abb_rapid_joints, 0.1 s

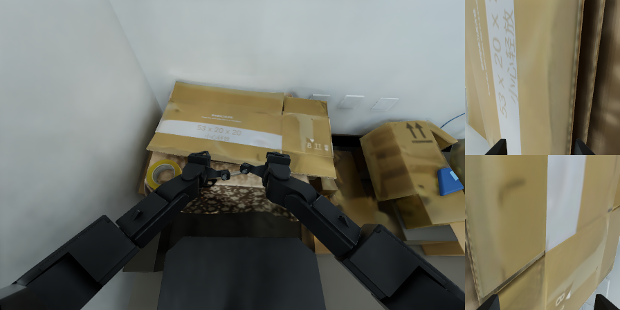R joints -6 16 42 -94 42 22 56, 509 -105 91, 77 -12 -63, 62 -10 78, 54. L joints 8 -22 -42 83 -53 -14 -27, 540 133 53, 83 -14 -54, -54 8 -84, 39. Torso joints 160. Base. Camera 214 26 653, 49 1 -87, 1 -100 -1
T_ROB_R: MoveAbsJ [-6.4,15.9,41.9,-94.0,42.3,22.1,56.1], vmax, fine, tool0;
T_ROB_R: g_MoveTo 53.9;
T_ROB_L: MoveAbsJ [7.8,-22.0,-41.8,83.1,-52.7,-14.4,-26.7], vmax, fine, tool0;
T_ROB_L: g_MoveTo 39.0;
Set_torso [160.0];
Set_base [0.0,0.0,0.0];

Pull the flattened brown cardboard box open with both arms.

T_ROB_R: g_MoveTo 53.7;
T_ROB_L: MoveAbsJ [8.3,-21.5,-41.8,81.8,-52.7,-14.3,-26.3], vmax, fine, tool0;
Set_base [-0.1,-0.1,0.0];
